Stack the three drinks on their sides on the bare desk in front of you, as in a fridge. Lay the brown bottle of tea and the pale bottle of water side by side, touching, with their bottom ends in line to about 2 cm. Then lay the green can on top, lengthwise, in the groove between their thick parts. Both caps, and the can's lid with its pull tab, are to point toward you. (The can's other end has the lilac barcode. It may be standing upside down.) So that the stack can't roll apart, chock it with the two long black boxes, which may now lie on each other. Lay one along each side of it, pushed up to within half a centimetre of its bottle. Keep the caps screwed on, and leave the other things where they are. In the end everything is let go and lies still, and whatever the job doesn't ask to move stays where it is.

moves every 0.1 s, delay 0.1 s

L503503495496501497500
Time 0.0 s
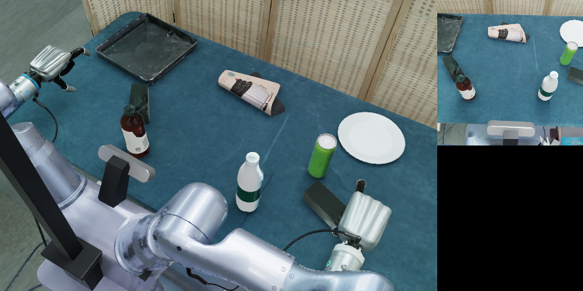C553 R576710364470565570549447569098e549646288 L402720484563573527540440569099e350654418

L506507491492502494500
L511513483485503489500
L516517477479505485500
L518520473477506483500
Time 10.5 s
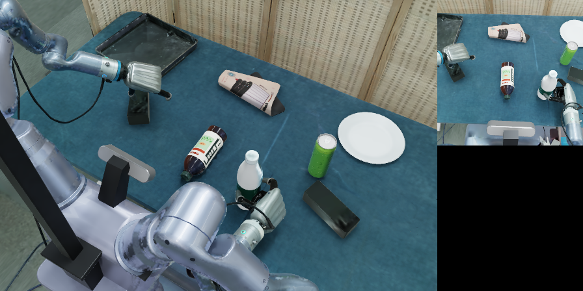C553 R525742398449500586586500551063e533689303 L450741480501600500600499498089e387639443

L473500523500492500500
L480500517500494500500
R499495500 L492500508
R499490500 L498500502
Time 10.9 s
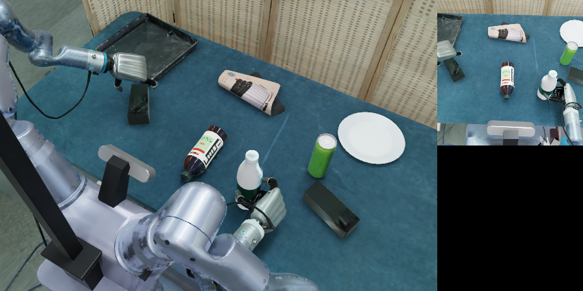C553 R525742398449500586586500551063e534688303 L440741490500600500600500509089e384641442

R500482500
R502477501
R504479501
R504484501
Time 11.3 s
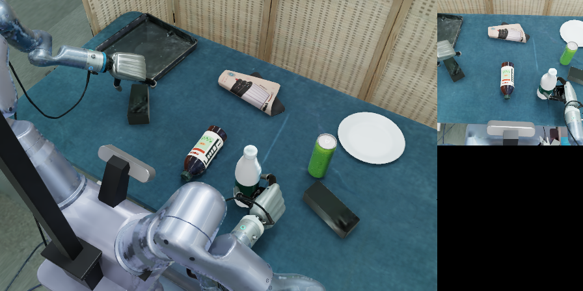C553 R524737397448501585585502552063e536686301 L439741490500600500600500509089e384641442

R503490501
R503493501
R503495500
R503495501
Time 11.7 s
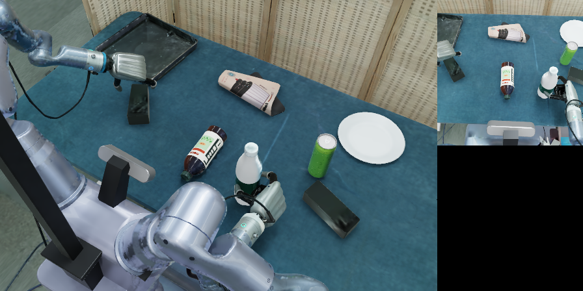C553 R524735397448501585585502552063e537685301 L439741490500600500600500509089e384641442

R503495501
R503495501
R502496501
R501497500
R500498500
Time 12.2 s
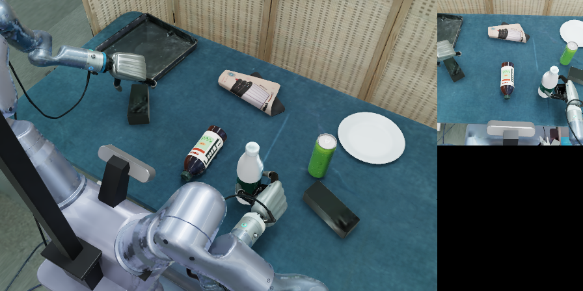C553 R525734398448500586586501552063e537685301 L439741490501600500600499509089e384641442

hold
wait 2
R499500502500497495490
R498500504500493491490
R496502506500489488490
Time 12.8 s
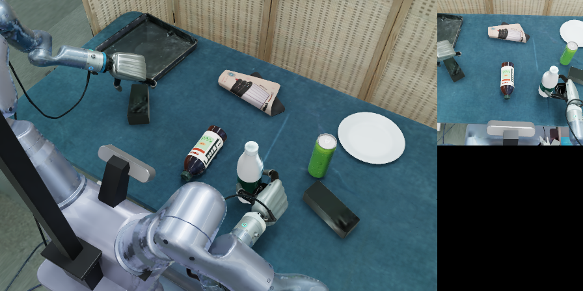C553 R525734398446502584584497554063e537685302 L439741490501600500600499509089e384641442

R495502507499488487490
R494502509499485484490
R493502510500483481490
R494503510500482479490
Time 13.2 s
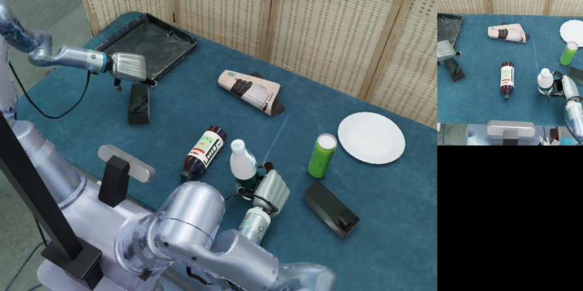C553 R523734401433515573570480568063e541682306 L439741490501600500600499509089e384641442

R493502511500481478490
R494502511500481478490
R494502511499481479490
R495503511499482479490
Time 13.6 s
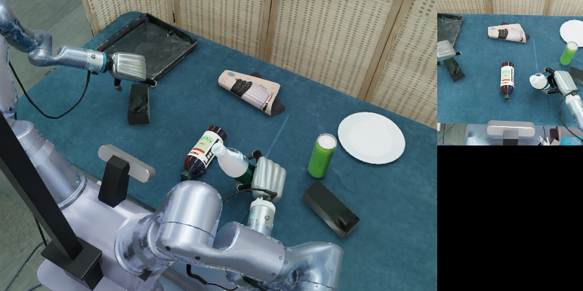C553 R521735405425534556545464582063e546678312 L439741490501600500600499509089e384641442

R496502511500482479490
R496502510500482478490
R496502511500482478490
R496502511500482479490
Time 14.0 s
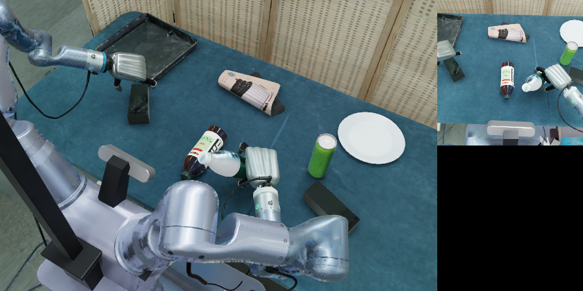C553 R518736410427560533504456589063e550670323 L439741490501600500600499509089e384641442

R497502512500482479490
R498502512500482478490
R498501512500482478490
R498501512500483479490
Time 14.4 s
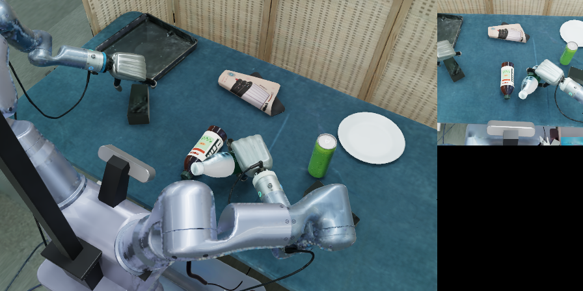C553 R516737414442580515467460585063e552662333 L439741490501600500600499509090e384641442

R498501513501483478490
R498501513501482478490
R498500513500482479490
R499501513500483479490
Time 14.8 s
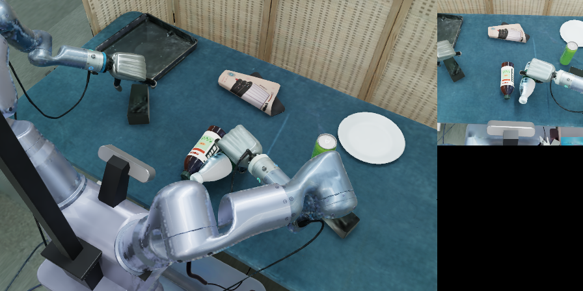C553 R513737418464593504438472574063e552654342 L439741490501600500600499509090e384641442

R500503514501484479490
R500513512501486482490
R500521511501488484490
R501528507501493490490
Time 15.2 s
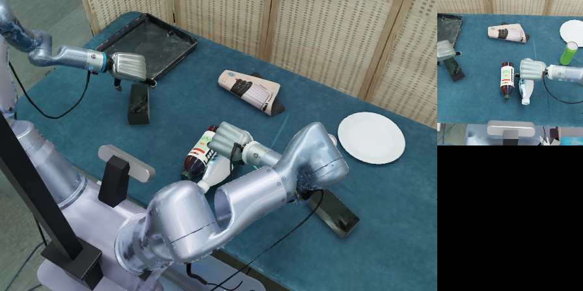C553 R512741423494600499416495554063e547649353 L439741490501600500600499509090e384641442

R501529505501497496490
R502523502
R502516501
R503511503
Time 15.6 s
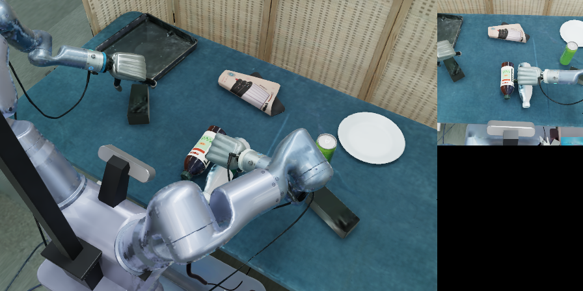C553 R511752423500600499413501549063e543657356 L439741490501600500600499509090e384641442

R503510503
R502505503500501500523
R503502502500501499523
R504501501500501499511
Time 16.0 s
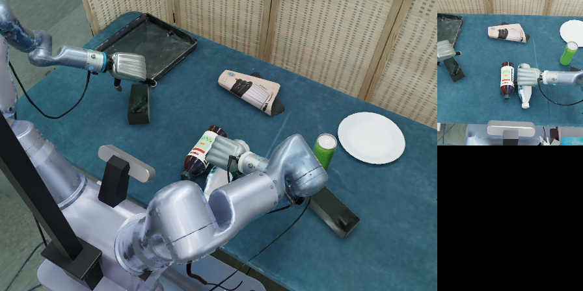C553 R511755424499600500413500549067e542660356 L439741490501600500600499509090e384641442

R504501501500501499505
R505502501
R505502501
R504501501
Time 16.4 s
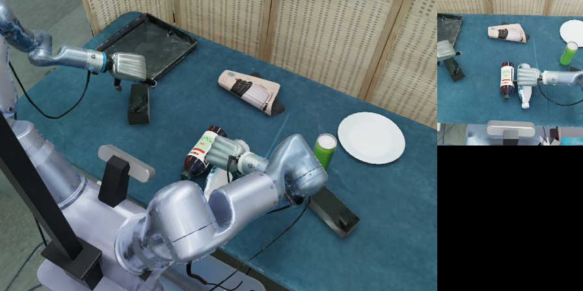C553 R511755424499600500413500549073e542660356 L439741490501600500600499509090e384641442

R503501500
R502501500
hold
hold
R501490500 L500511499
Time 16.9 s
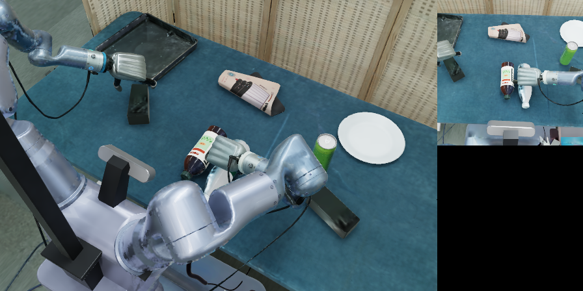C553 R511755424500600500413500549073e542659356 L439741490501600500600499509090e384642442

R501480500 L499521499500502500500
R506468496500505500500 L499534497
R512461490500509500500 L499541497500502501500
R527472476499519499500 L500535495
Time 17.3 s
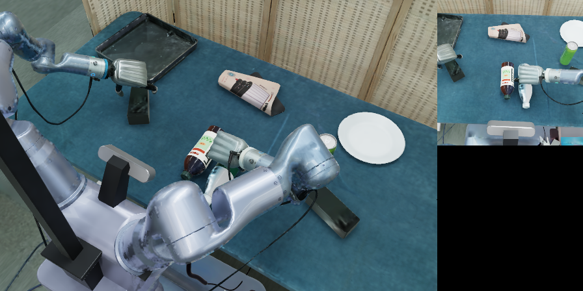C553 R513746422502600499415502553073e547651353 L439750490501600501600499507090e385650441

R540486465499527497500 L500524496
R545496455496531498507 L500512498500500500460
R546495456497533499507 L499506498500500500460
R545496460498535499510 L500502499500500500471
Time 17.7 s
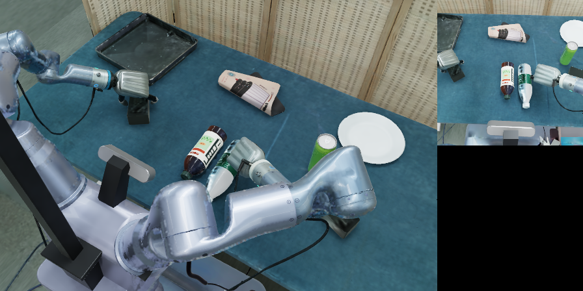C553 R530741407508600496439508579076e555643334 L439758489500600500600500507065e387660440

R544497465498536499509 L500501500500500501488
R543498473498536499510 L499502500500500501488
R543498479499535498508 L499502500500500500488
R539499486499534498507
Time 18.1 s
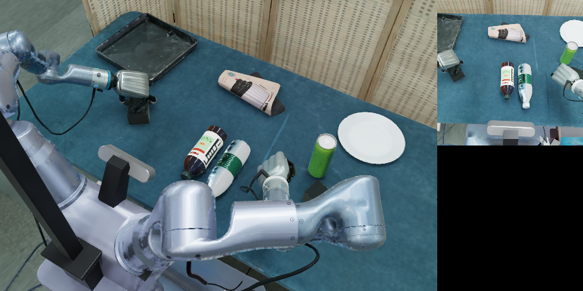C553 R548740393509599488484514598087e557645324 L439758489500600500600499507057e387660440

R538499492499534497505 L499502499
R536499498499534496500 L499502499
R536500499499533496500 L499502499
R533500502499532496500 L499495499
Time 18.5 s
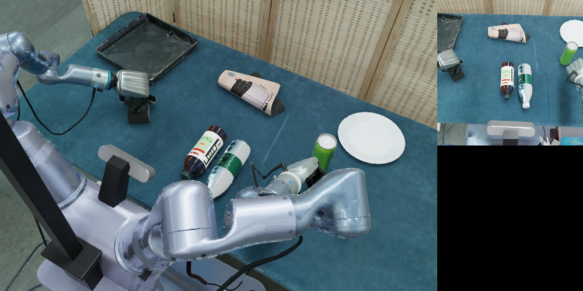C553 R564741389507598481533516593090e554652333 L439758490501600500600499507057e387659440

R532500504498532495500 L499488499
R526501507499529496500 L500478501
R522501507500525497500 L503470505
R514501505500517498500 L503474506
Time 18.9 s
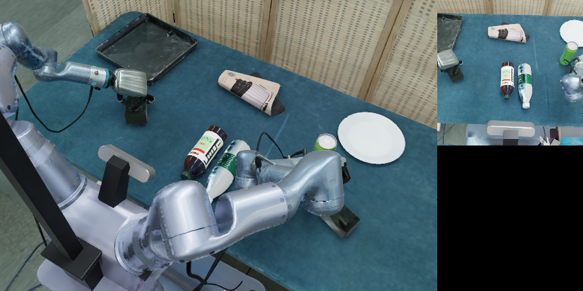C553 R578741391504597476570515570090e549659346 L438754488499600499600501507058e386654441

R509500504500512499500 L503481505
R504500502500506500500 L502489503
L503493503
L503496503
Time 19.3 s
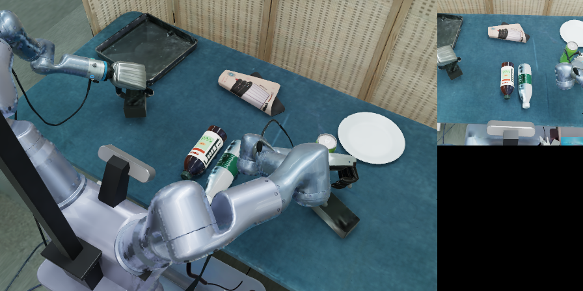C553 R581742392502597475579514560090e545661351 L438749488499600499600501507058e385648442

L503496503
L503496503
L503496503
L503497502
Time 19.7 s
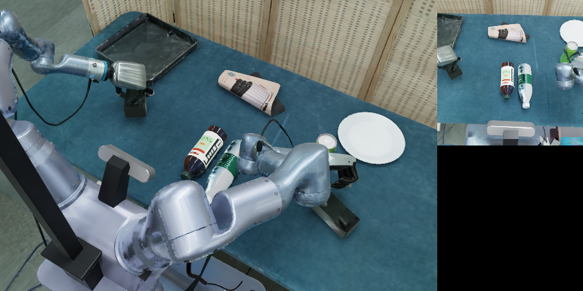C553 R581742392502597475579514560090e545661351 L438749489499600500600501507058e385648442

L502498501
hold
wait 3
L507498492500504500490
L515496483500508500490
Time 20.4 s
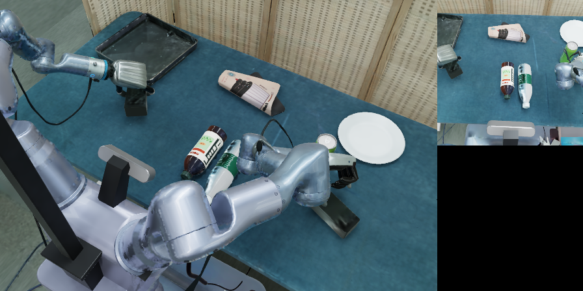C553 R581741392502597475579514560090e545661351 L439748489500600500600500506058e385647442

L528494468500514500490
L535493457500519501490
L541492450499522501490
L543491450500522500490
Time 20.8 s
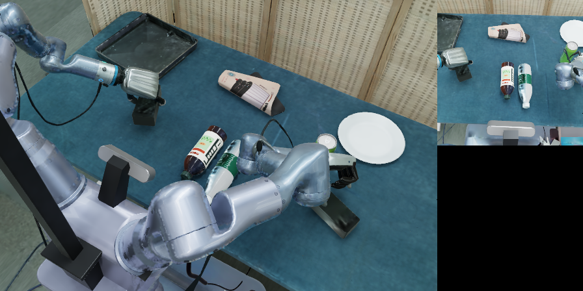C553 R581741392502597475579514560090e545661351 L452745475500600500599500484058e390643443

L542494452500521500490
L539498453500521501490
L528516464500516501490
L519532474499510501490
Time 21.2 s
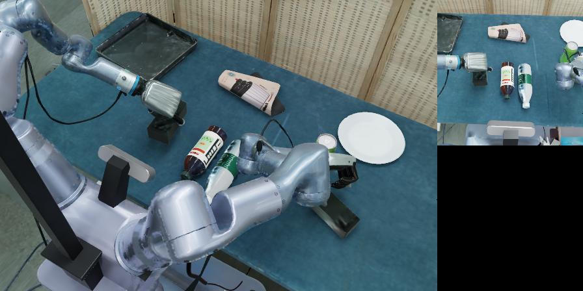C553 R581741392502597475579514560090e545661351 L469743457501600501590500456058e400642444

L506535487499504501490
L501529492
L498522497
L497518497
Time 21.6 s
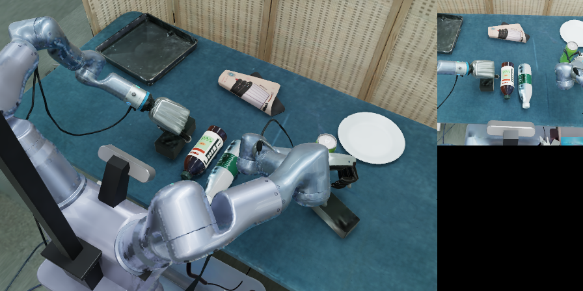C553 R581741392502597475579514560090e545661351 L473755452501600501587500451058e405653443

L498510497500501501522
L497505497500501501522
L498503498499500501510
L498503499
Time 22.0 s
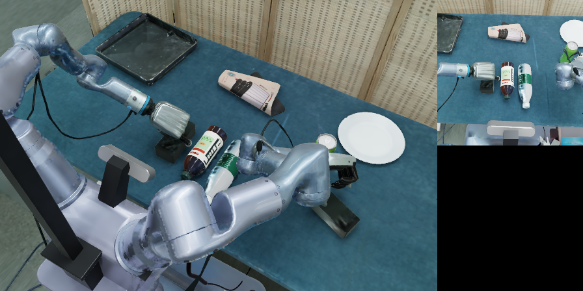C553 R581741392502597475579514560090e545661351 L473757452501600500587500451066e406656442

L498503499
L497504498
L497503499
L498502499
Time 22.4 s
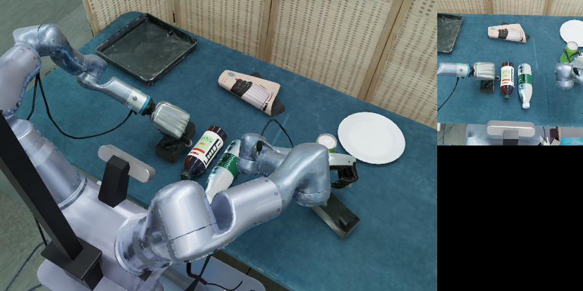C553 R581741392502597475579514560090e545661351 L473757452500600500587500451066e406656442

hold
hold
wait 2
R499511500 L500491500
R499521500 L500481500
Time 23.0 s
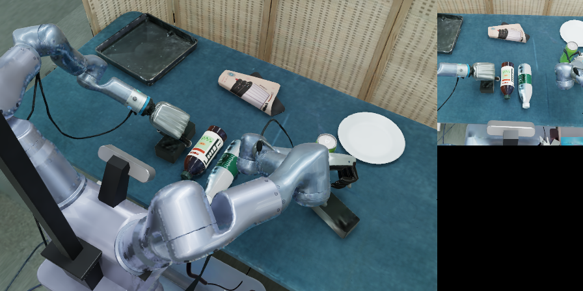C553 R581742392502597475579514559090e544662352 L472757451499600499587500451066e406654442

R499534499 L494466505502500500500
R501541499 L487456507502500501500
R499534499 L470459512503500504508
R499523500 L455467515505500506508
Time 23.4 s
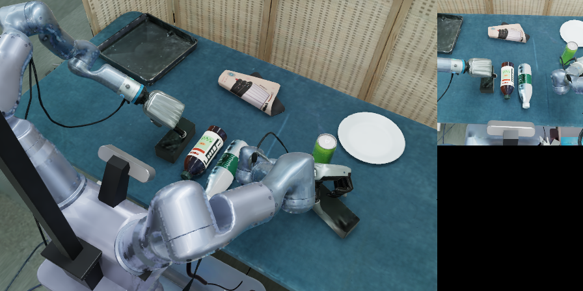C553 R581755392501597476579514559090e540670353 L467744452498600501587502450068e402641444

R501511500500499500460 L446472516505500507515
R500504499499500500460 L445473515504499507513
R501500499499500500467 L445474515505499507513
R501500499500500500483 L446475514505500507510
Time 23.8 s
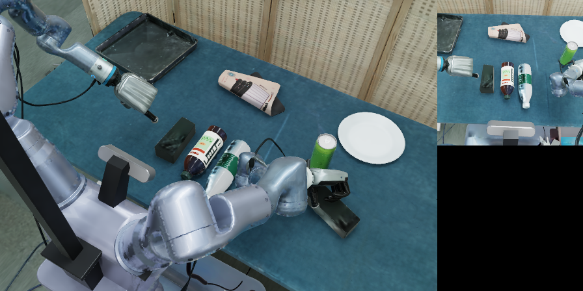C553 R580760393501597475579514560059e537674353 L446733458487599507586515451082e394624441

R501500499500500500483 L453478512504500506506
R501501499500500500483 L460481510503500505500
L473486507502500503500
L481491505501500502500
